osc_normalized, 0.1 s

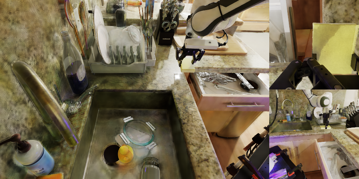R 647 -16 56, 0 0 -100, 62 78 0, 59. Camera 260 618 512, 58 -44 -68, -59 -81 2

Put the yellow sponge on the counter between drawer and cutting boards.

[-0.019, -0.081, 0.019, -0.001, 0.000, -0.095, 0.58]
